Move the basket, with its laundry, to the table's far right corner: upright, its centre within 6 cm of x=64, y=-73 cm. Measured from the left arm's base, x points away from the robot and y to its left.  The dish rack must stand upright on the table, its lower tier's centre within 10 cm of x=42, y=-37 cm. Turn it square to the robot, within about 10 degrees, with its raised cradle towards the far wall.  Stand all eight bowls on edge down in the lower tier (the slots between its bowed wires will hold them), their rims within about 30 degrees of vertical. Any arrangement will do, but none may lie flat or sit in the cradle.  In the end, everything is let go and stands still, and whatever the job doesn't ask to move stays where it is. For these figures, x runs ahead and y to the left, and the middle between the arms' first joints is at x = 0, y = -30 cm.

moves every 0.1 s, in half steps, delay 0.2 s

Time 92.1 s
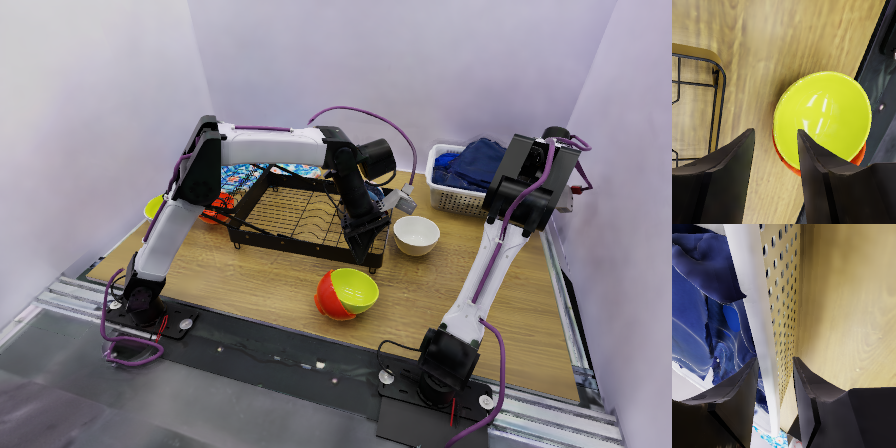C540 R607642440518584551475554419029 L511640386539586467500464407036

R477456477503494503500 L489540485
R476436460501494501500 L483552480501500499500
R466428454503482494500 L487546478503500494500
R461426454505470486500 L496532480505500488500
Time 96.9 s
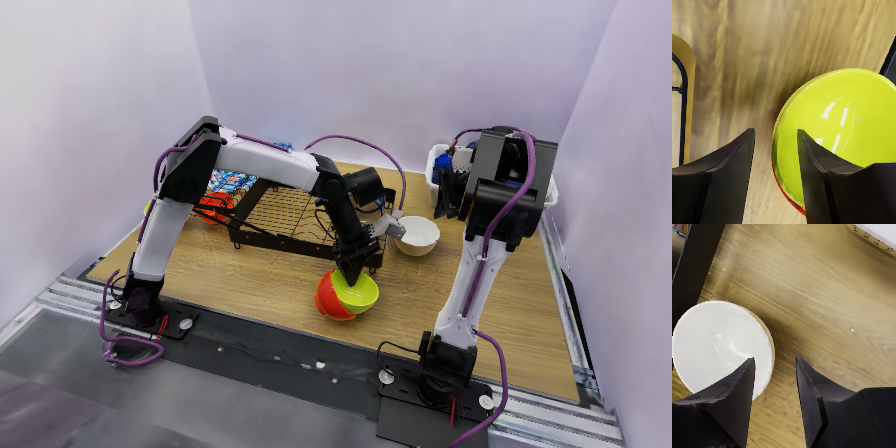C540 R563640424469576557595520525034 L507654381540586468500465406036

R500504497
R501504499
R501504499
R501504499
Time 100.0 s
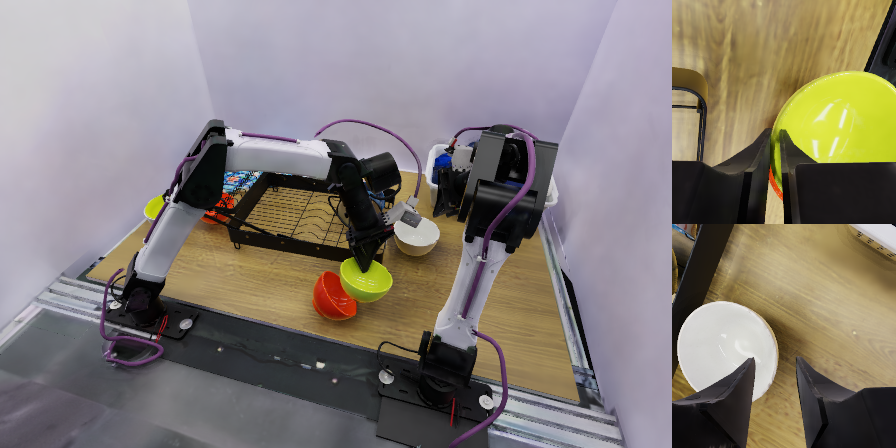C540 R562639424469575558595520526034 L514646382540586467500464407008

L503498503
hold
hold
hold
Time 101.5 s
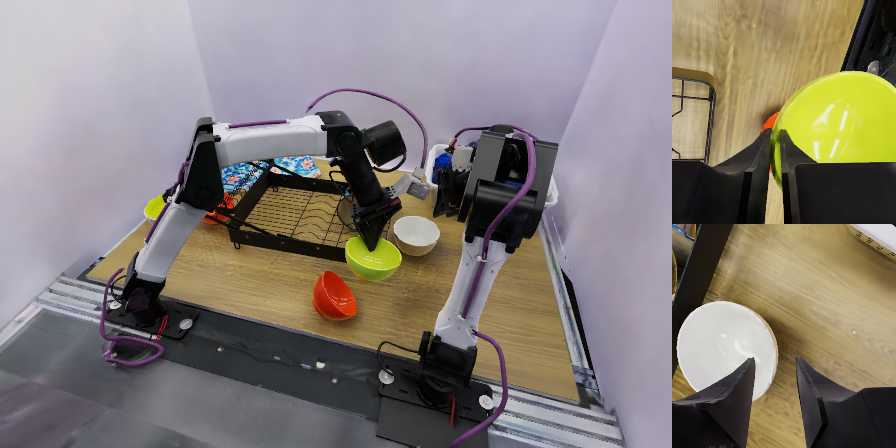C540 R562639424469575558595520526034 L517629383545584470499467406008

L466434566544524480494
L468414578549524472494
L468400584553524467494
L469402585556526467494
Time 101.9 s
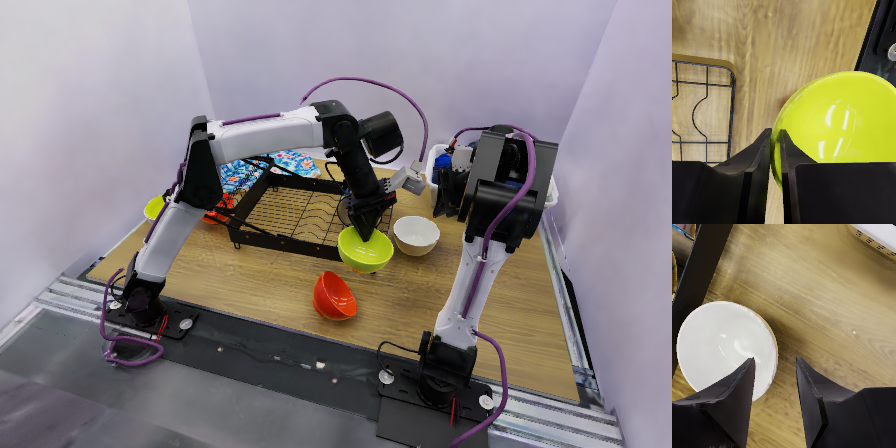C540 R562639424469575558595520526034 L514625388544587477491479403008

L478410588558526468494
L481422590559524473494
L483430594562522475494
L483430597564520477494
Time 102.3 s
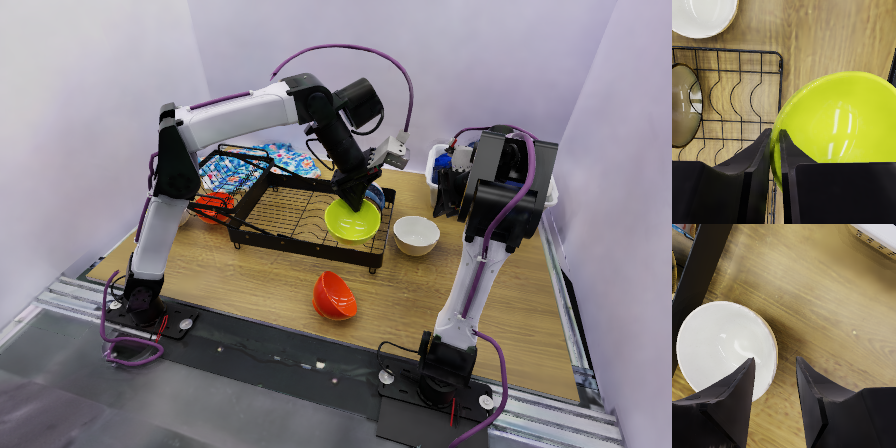C540 R562639424469575558595520526034 L509614399553584491479502402008

L484424599565520478494
L487418601568518478494
L486416603570516479494
L485422601570516482494
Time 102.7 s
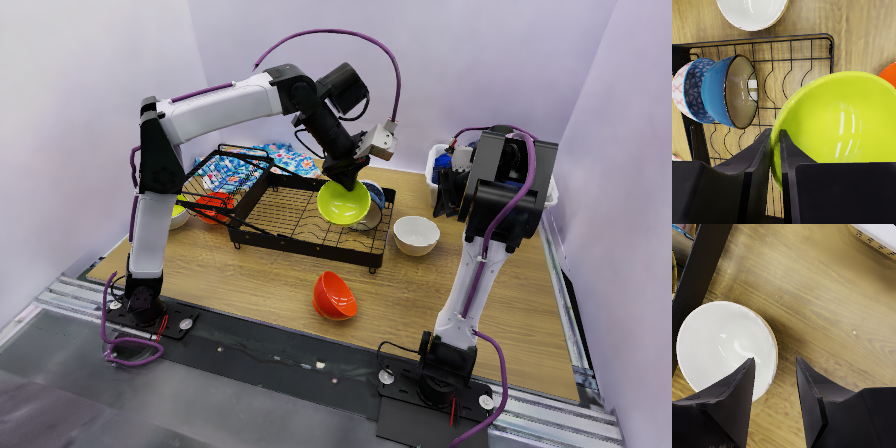C540 R562639424469575558595520526034 L506608410558581506472527408008

L485422601570514482494
L485428601571514483494
L486430600571512483494
L486438597573512485494
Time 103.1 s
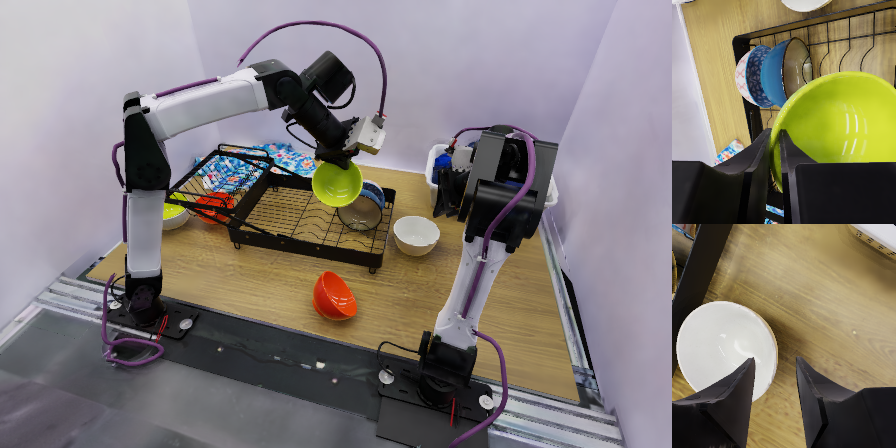C540 R562639424469575558595520526034 L504603423562575521467550420008

L487442596574510483494
L486454594574510486494
L485458591577508486494
L485468589579508487494
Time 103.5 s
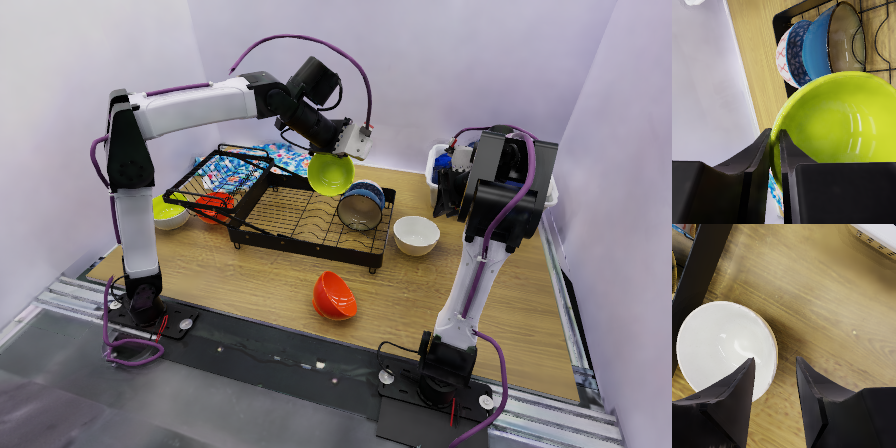C540 R562639424469575558595520526034 L501603434564568535462568437008

L485476583580506488494
L485484580580506488494
L483484579580504488494
L489462563566502486494
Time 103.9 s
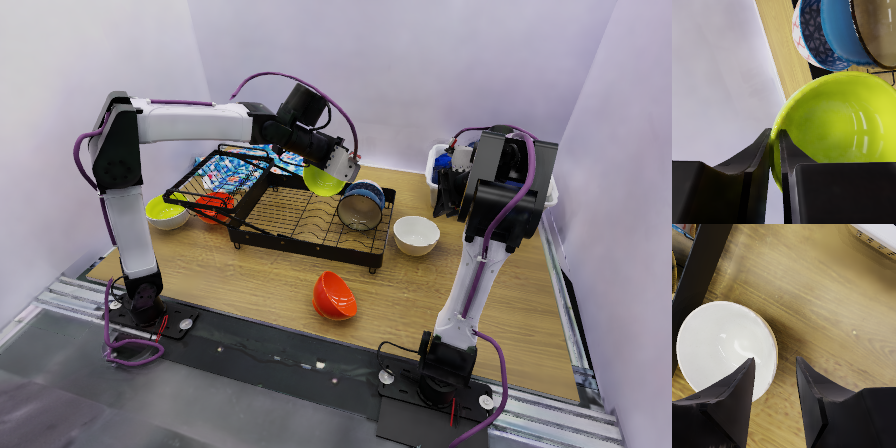C540 R562639424469575558595520526034 L498612444565559548457581459008

L492460560563502484494
L498464557557500484494
L493490553553500488494
L491498543539498492494
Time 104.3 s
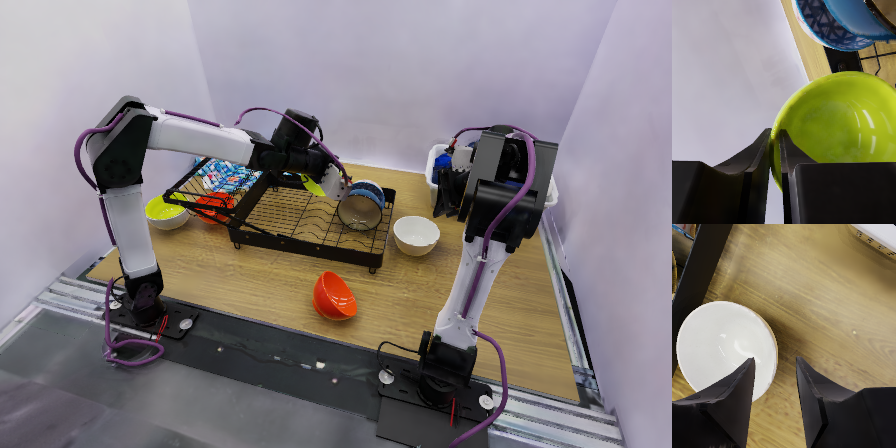C540 R562639424469575558595520526034 L496616451567546558456588480008

L492498536531498493494
L495486530525498490494
L497486527523498489494
L494496524518498492494
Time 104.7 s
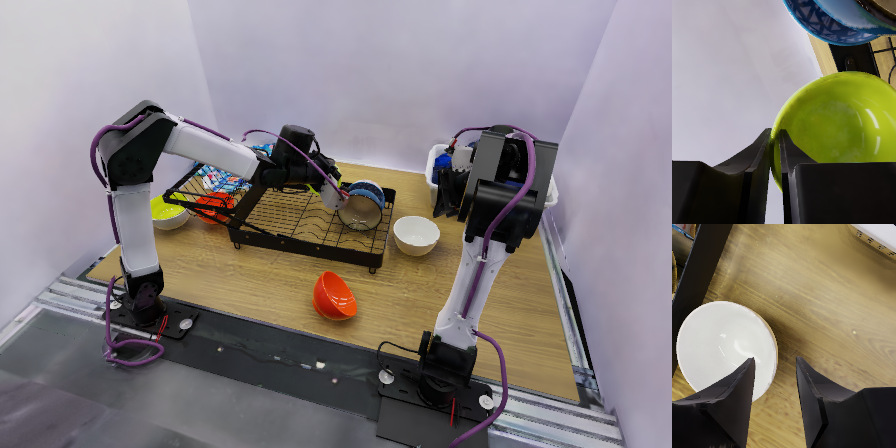C540 R562639424469575558595520526035 L496622455568539562456589491008

L493504520517498493494
L492500517514498494494
L492496517514498494494
L494494516514498494494
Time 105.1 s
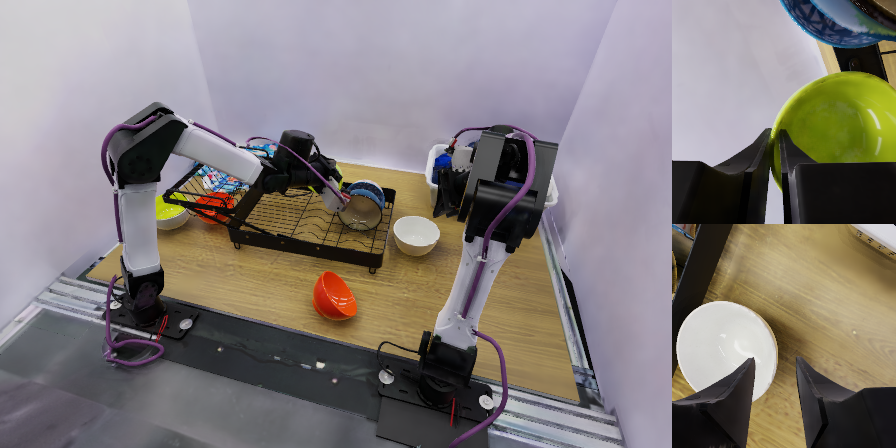C540 R562639424469575558595520526035 L496624458568536563457590494008

L492496515514498494494
L491494513512498495494
L489490512511498494494
L489484512511498494494
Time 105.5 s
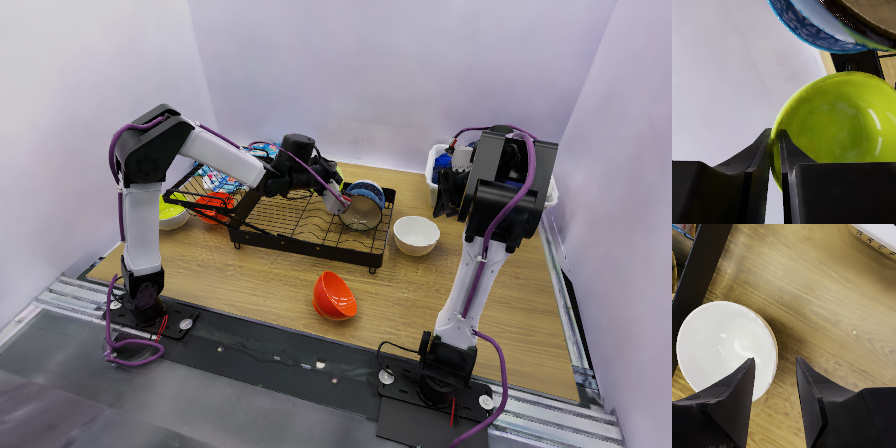C540 R562639424469575558595520526034 L497626459568535564458591495008

L489482509511498494494
L489482509511498494494
L491484508511498494494
L491484508510498495494
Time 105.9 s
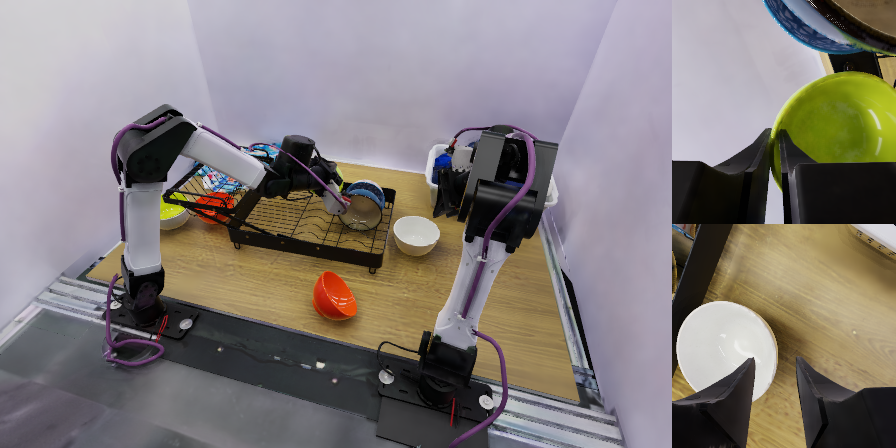C540 R562639424469575558595520526034 L497627459568535564458591496008

L495482506510500495494
L499482504507500495494
L501486501
L501492499
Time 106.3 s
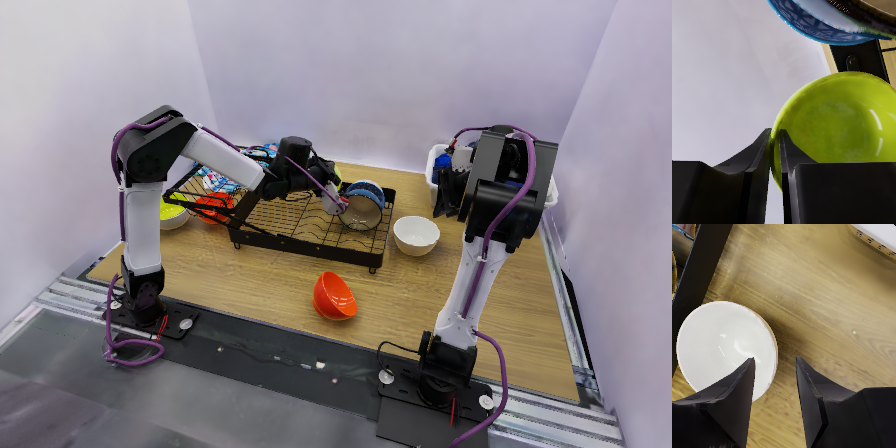C540 R562639424469575558595520526035 L495626460568532566459591498008

hold
hold
hold
R497508500 L504488496510500495494
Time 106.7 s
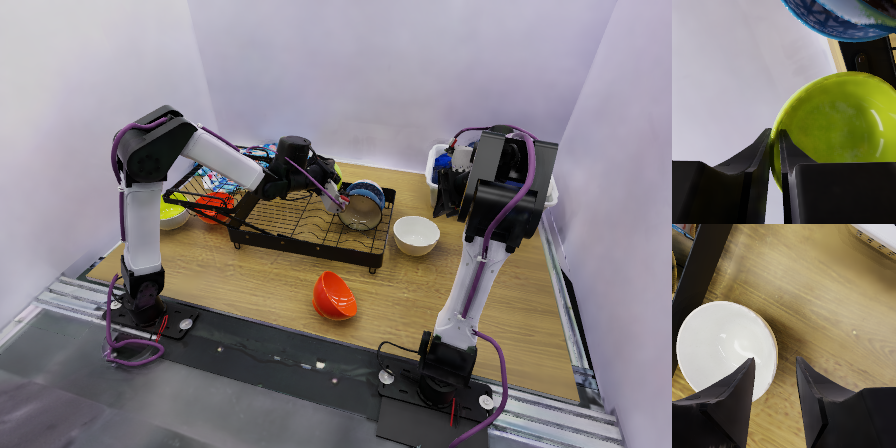C540 R562639424469575558595520526035 L495625460569530566460592500008

R496518499 L508478491521500489494
R493534499 L508484485529500486494
R490542502503500497500 L506492484533498487494
R491544508505500497500 L505510486532498488494
R491544513507500495500 L502522486531498490494
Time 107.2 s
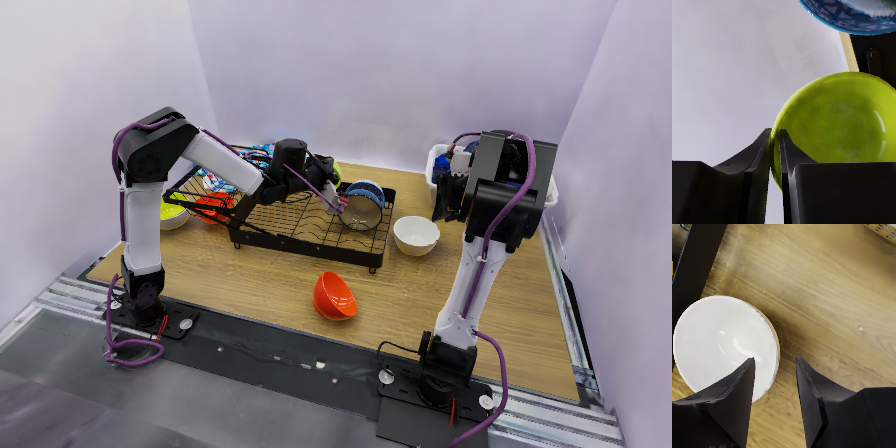C540 R561643422468576556594521525035 L495623460570522568464593507008

R494542516508500497500 L501526493525498490494
R497542519508500497500 L500528497521498492494
R498534517508500497500 L500524503517498493494
R499524516507500495500 L500524506511496494494
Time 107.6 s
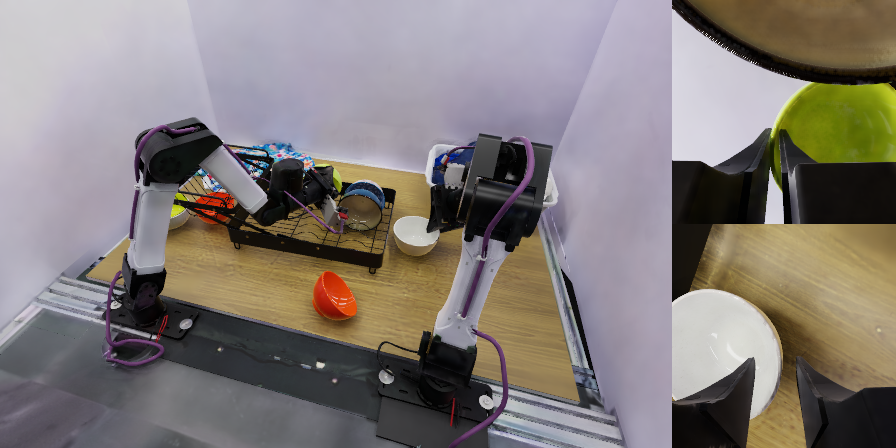C540 R559651421468577556594521525035 L495630458570513570466592517008

R501510517507500495500 L501522499507498495494
R502500515507500495500 L505522491
R501498514505502497500 L504516487
R501498511 L499514486
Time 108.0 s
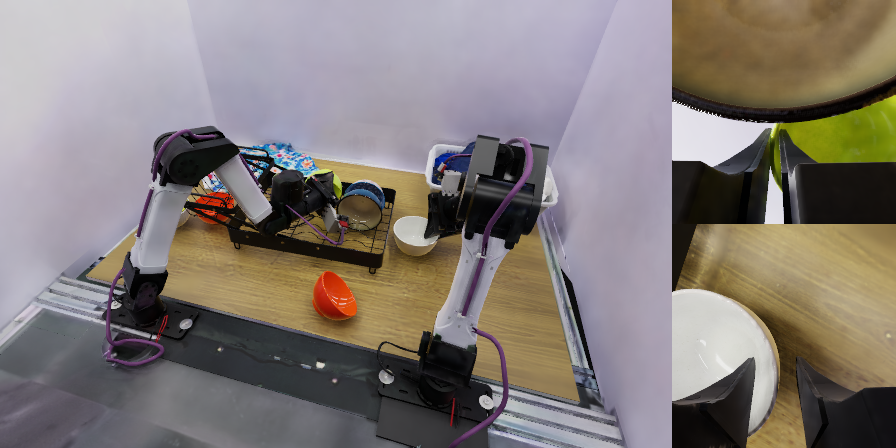C540 R559655421468576557595520526035 L495634458570508571467592521008

R500500508 L499518480
R500498508 L500522476497500503494
R500498506 L501530474491500508494
L503536473484502509494
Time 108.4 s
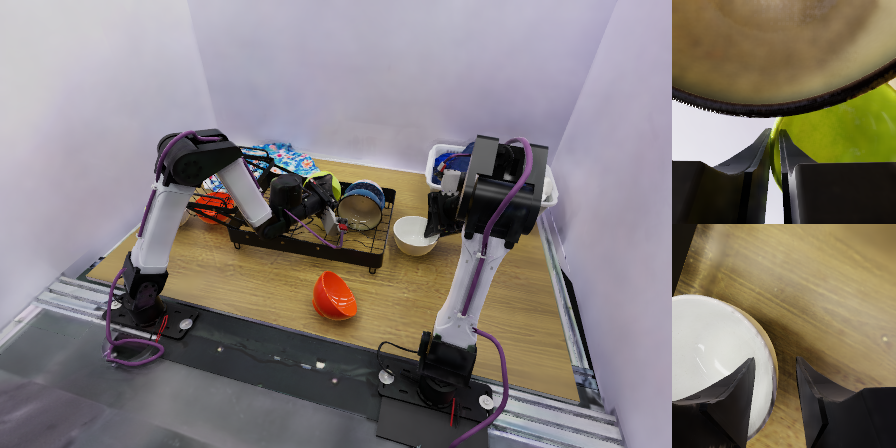C540 R559655422469576558595519525035 L494635457570507571468592522008

L497534492475500510494
L492530506467498513494
L494528513458498514494
L501524514454500513494
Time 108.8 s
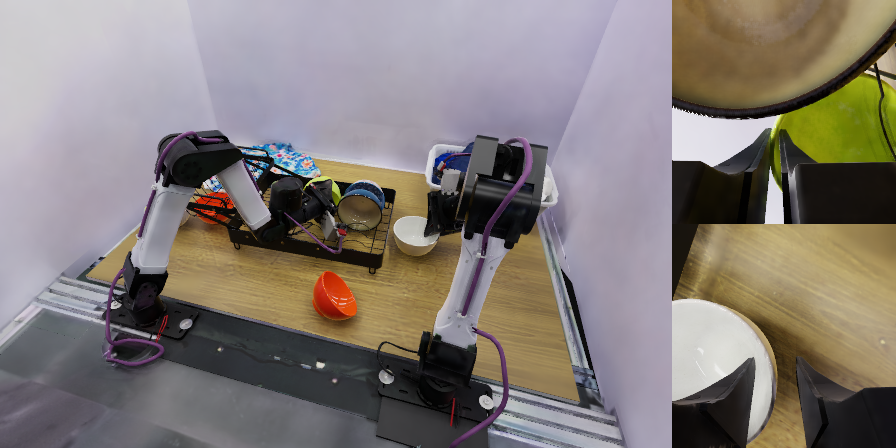C540 R559655423470575558595519525035 L494638455570511571466592519008

L505524521451500513494
L506526524451500513494
L504524517461500511494
L499516513469498507494
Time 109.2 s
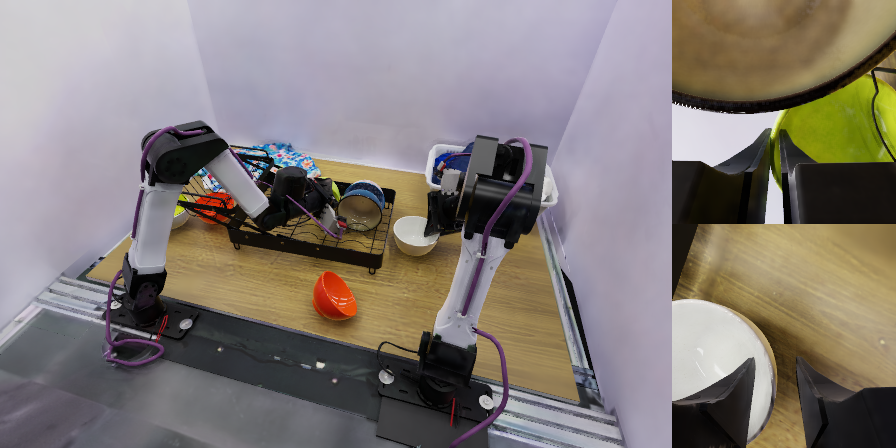C540 R559655423470575558595519525035 L494639457569525568461592505008

L498512509476498506494
L499506510478498504494
L501502514479498503494
L501500514480498501494
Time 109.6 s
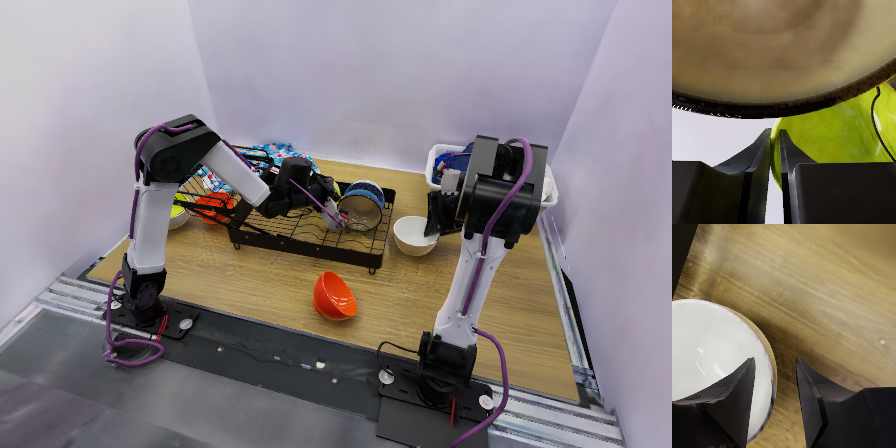C540 R559655423470575558595519525035 L495639460567533566459591496008

L501498514483498501494
L501498511487500499494
L500500508489500498494
L499498507490500499494
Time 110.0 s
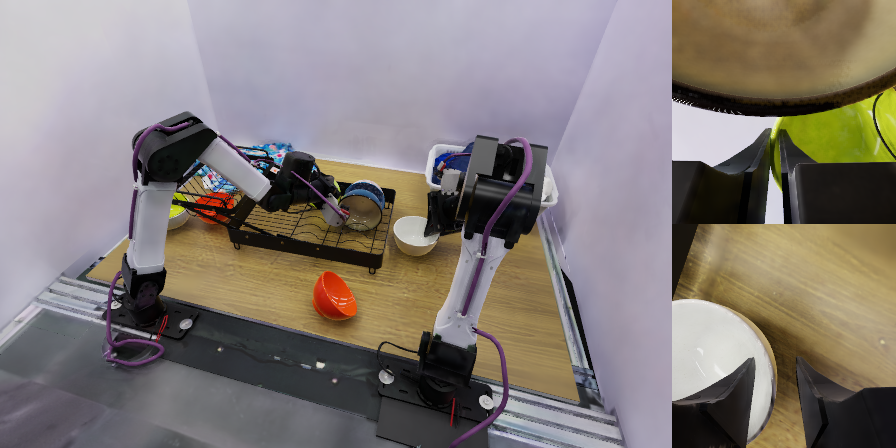C540 R559655423470575558595519525035 L495639461566537565458590492008

L499500507490500499494
L499498507490500499494
L499500507491500498494
L499500507491500498494
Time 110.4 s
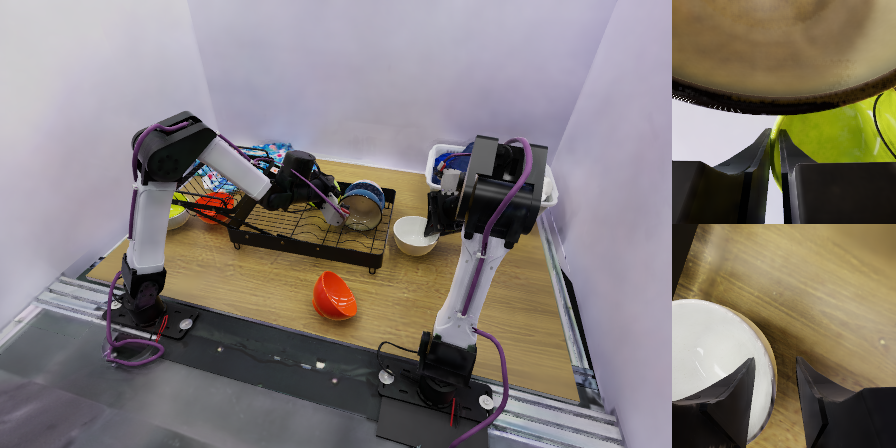C540 R559655423470575558595519525035 L495639461566538564458590491008

L499500504493498499494
L499500504494498497494
hold
hold
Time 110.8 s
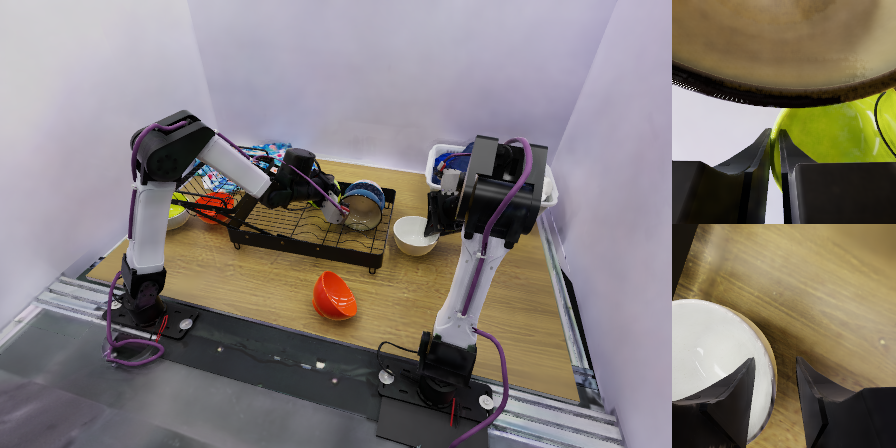C540 R559655423470575558595519525035 L495639462567539563458590489008

hold
R500500500500498500465 L500500503497500500523
R500500500500498500465 L499502501497500500523
R500500500500500500476 L499502501497500500520
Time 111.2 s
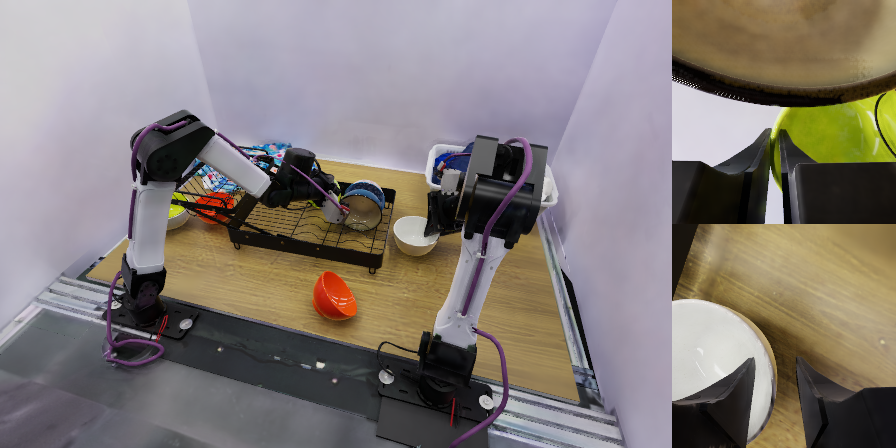C540 R559655423470575558595519525029 L495638462567539563458590488008

R500500500500500500493 L503500497
R500500500500500500493 L508500494
R500500500500498500493 L508498494
L508498494
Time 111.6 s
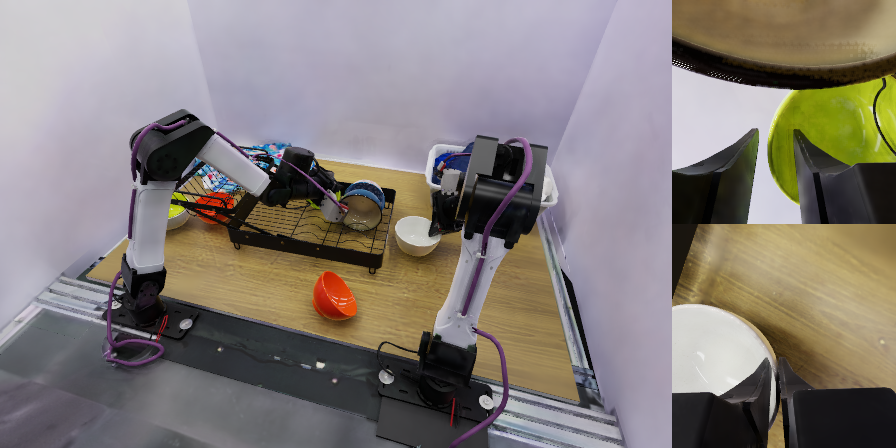C540 R559655423470575558595519525007 L494639463566540564458590487030

R500486500 L503496481
R500472500 L498494472
R499442499 L493490448
R499414499 L486486426
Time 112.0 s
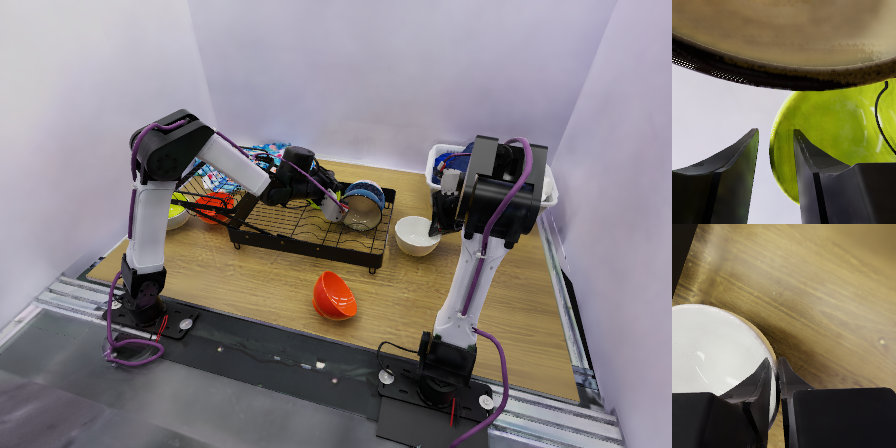C540 R559655423470575558595519525007 L494639463566540563459590487030

R502406507 L482488433
R501388517512498495493 L481466449
R498382517518494492493 L478452464501492501500
R482380511523486483493 L460436467496488499500
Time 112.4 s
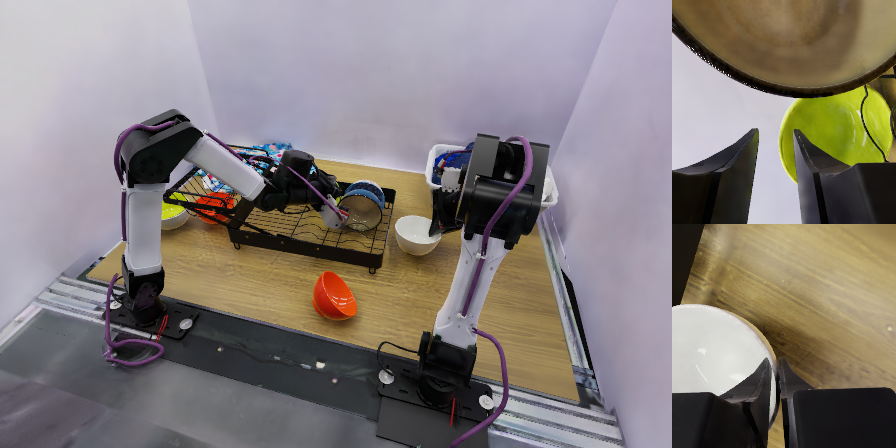C540 R558651420468578554595522524007 L496636452569539560459591488030

R471376509530476473493 L444424466490486496500
R459378507535470467493 L424430462479480487500
R458380508539466462493 L408448456471476482500
R464390508539468462493 L401482452464470484505
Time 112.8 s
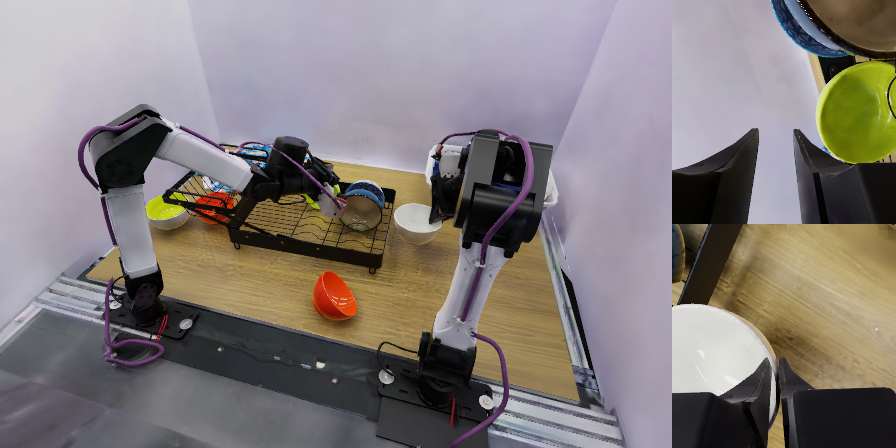C540 R555640420469577556594514531007 L493621448570536562465593487030

R468402506536468463493 L399508451458468487505
R479424505529476470493 L421528462464472495500
R478432504529478470493 L421538459463472496500
R476432503531476468493 L418540454462470498500
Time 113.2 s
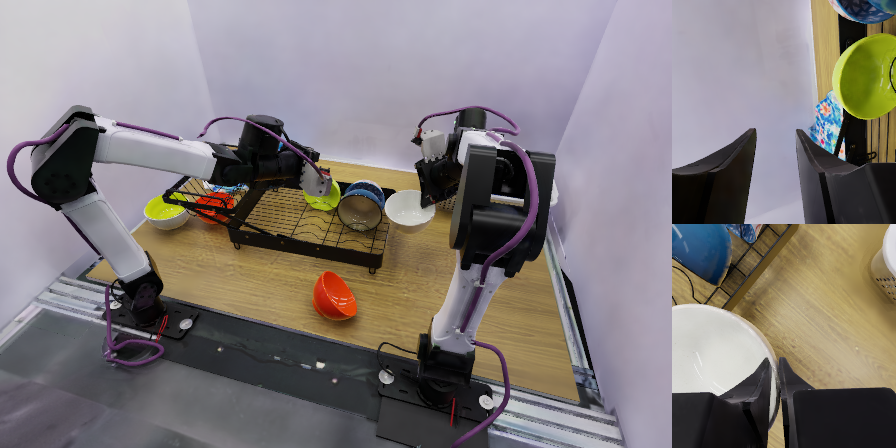C540 R548628420471573561588495548007 L481609442568534565480594472034

R480440504530480473493 L428544460467474500500
R475434504534478471493 L423534458466470499500
R473434506536478468493 L418534457464468498500
R479442511532482473493 L428542463466472502500
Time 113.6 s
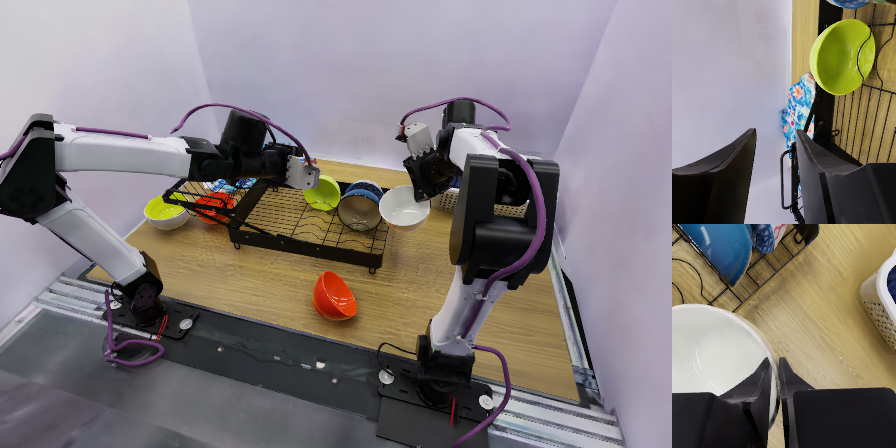C540 R544623419472572564580481557007 L472608435564539567489590457034

R474434514538480472493 L424534456465470501500
R476430518542480471493 L421532454465466501500
R481438518540484474493 L433530461470472503500
R474432517544482472493 L428518460469468499500
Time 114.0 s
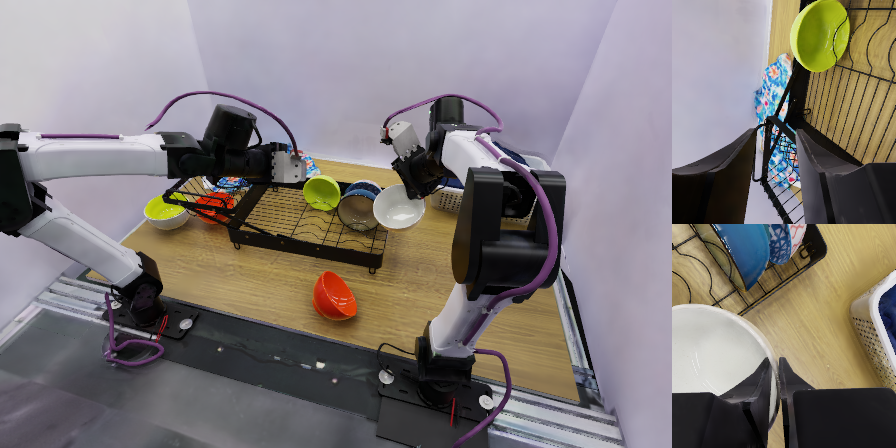C540 R539620417472570566570468564007 L462609429558547567499582443034

R474430520546480469493 L423512458467466498500
R481436521542484473493 L434514466473470500500
R474432520545482473493 L428514460472470499500
R473428521549482472493 L421520456467468498500
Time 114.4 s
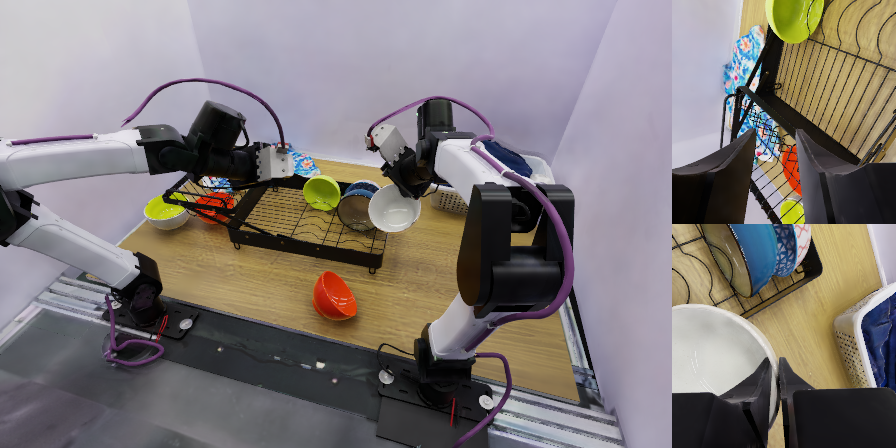C540 R533617416473566570558454567007 L453609423552555566509573432034

R480434522545486476493 L434520466472472502500
R470430522550482475493 L428518463470470497500
R470426524554482473493 L424522459467468495500
R479430524547486477493 L436526470473474500500
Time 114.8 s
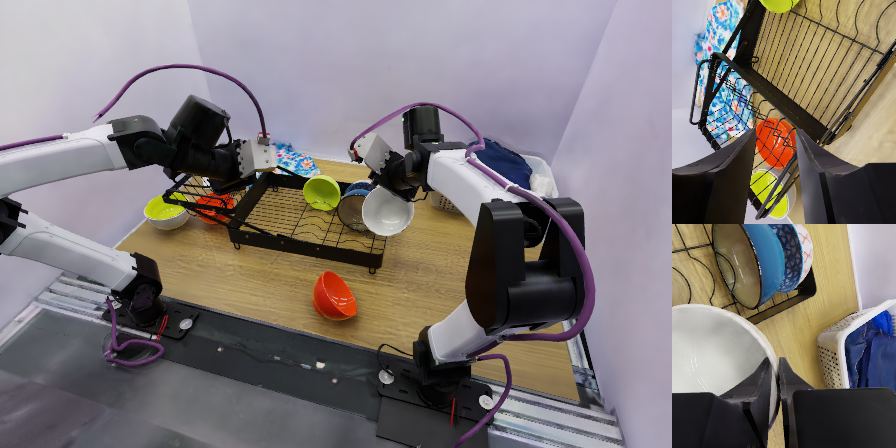C540 R528616415471562573544441568007 L445609416547561564520563425034

R470430522550484477493 L427526470470472495500
R469424523555484474493 L426528469467472492500
R459430519561482471493 L415536469462468485500
R450432517565478469493 L409542470461470481500
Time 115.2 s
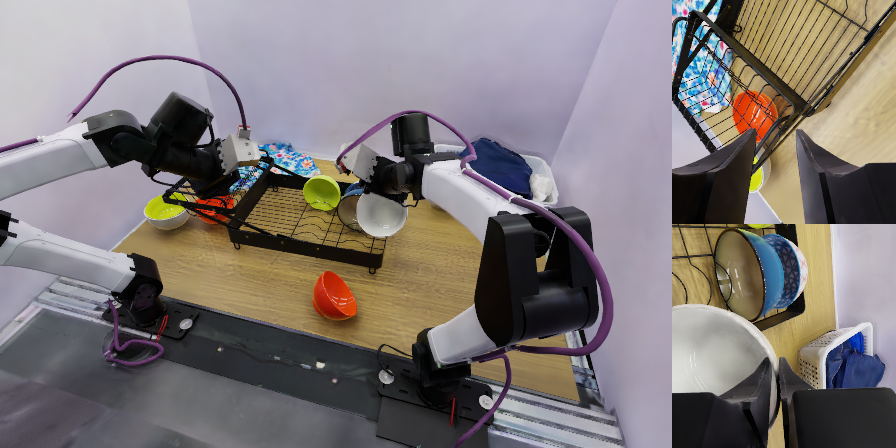C540 R523615414470557576529430565007 L435610412542566562533552421034

R452432521568480472493 L414554479462474477500
R455432524572482473493 L423572487463480475500
R469424526564490482493 L457572488469494483500
R470424524564492485493 L473578500473506482500
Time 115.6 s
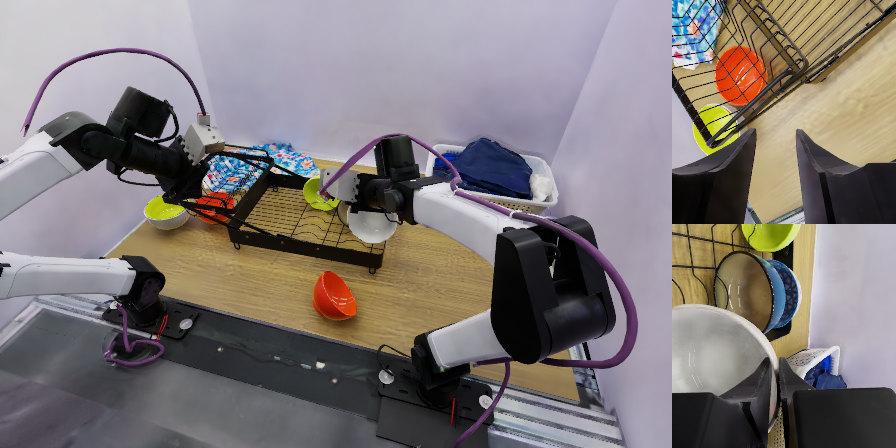C540 R515618412465550579508418556007 L419610410538567563558535427034

R469422526566492486493 L481574510480512474500
R470426524563494489493 L477568517484510475500
R469442523559492491493 L476564527490508472500
R473446527558494492493 L493556529496516472500
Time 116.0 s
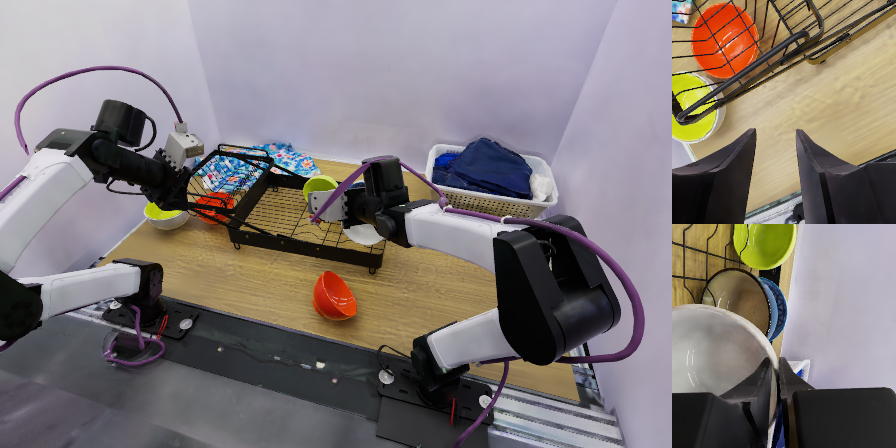C540 R509620412463542583494410542007 L409620411538571559571519432034

R475452528555496493493 L490556529497514470500
R482442524548498497493 L494542522500514479500
R489438528543502503493 L504538517502516483500
R497434530540504509493 L511536512504516487500
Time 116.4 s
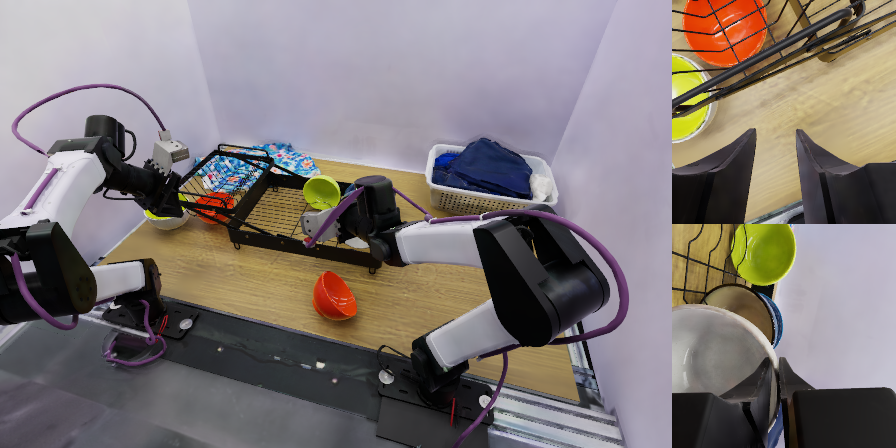C540 R504625413460536584483407531007 L404627414545569557575506434034

R502444531537504509493 L507542507501512490500
R503456527530504508493 L503542505500508492500
R503454524530504508493 L500540506500508492500
R504444522529504510493 L502534504498508493500
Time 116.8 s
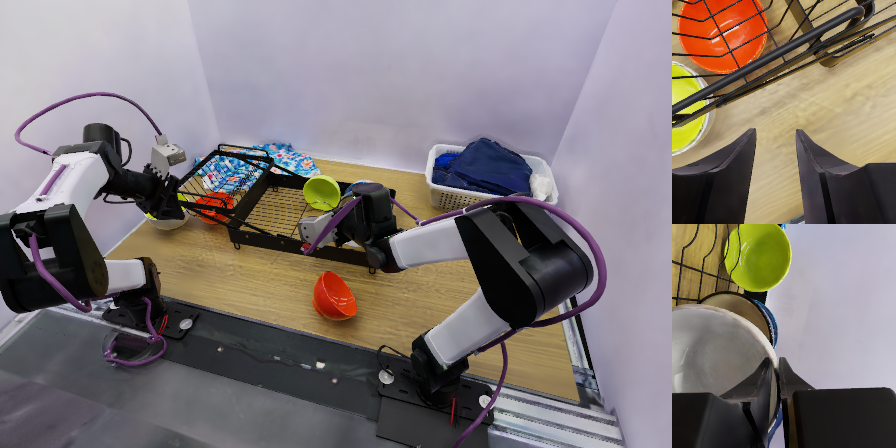C540 R503627415459531586481405525007 L403630416550565557573503432034

R506442524529504510493 L504534501500508494500
R507446522529504510493 L507534498498508496500
R506452524526504510493 L508538497498508496500
R505454521525504509493 L508534497498506496500
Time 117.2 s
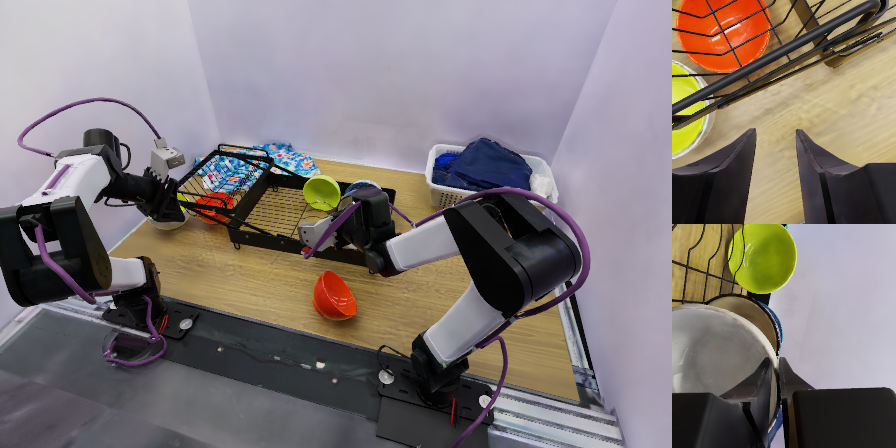C540 R503629416459530586481405524007 L403633417551565557573502432034

R504446520525504509493 L507528498498506496500
R504438517526504510493 L508522497498506496500
R504436517526504510493 L507520495498506496500
R505438515525504509493 L508520494496506496500
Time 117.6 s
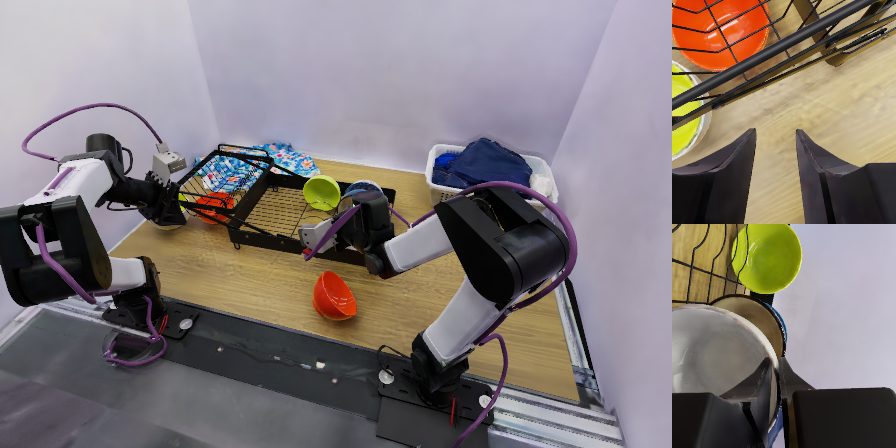C540 R503631416459530586481405524007 L403635417551564557573502432034

R505442515525504509493 L508520494496506496500
R505444515523504507493 L507518495496506496500
R505450512520504507493 L505512497
R502460510516502506493 L504508498
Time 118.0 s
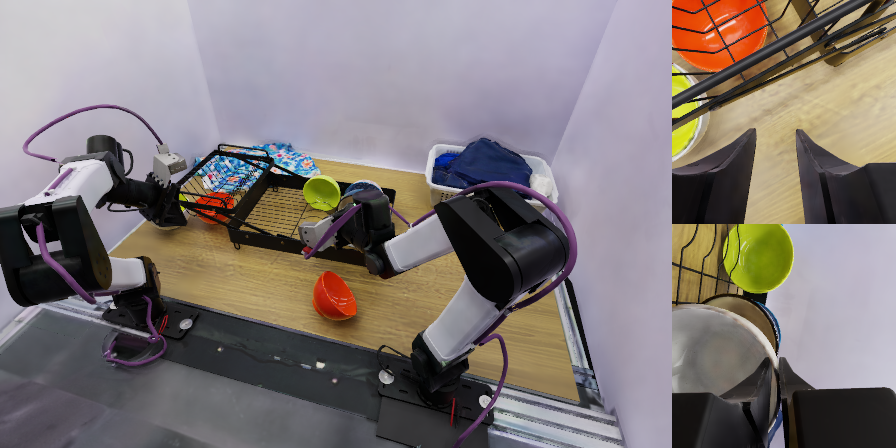C540 R503628417459526587482404521007 L403636417552564556573501431034

R500470506512502505493 L500502500
R499480504507502504493
R500488503
R499496501
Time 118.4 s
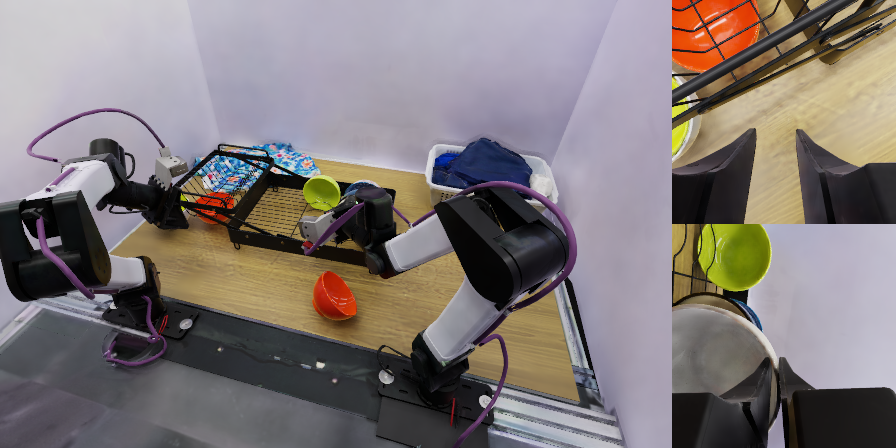C540 R503624418459519589484402514007 L404638417554564554571499430034

hold
hold
hold
hold
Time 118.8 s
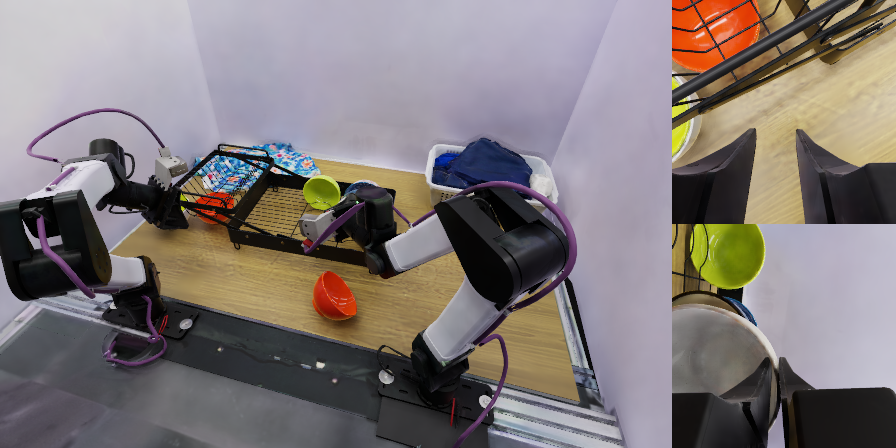C540 R504623418460518590485402513007 L404638417554564554571499430034

R497490506506498505493
R501482511515498510493
R502498518516500512493
R507518522515500510493
R510530522510500509493
R511532521507498507493
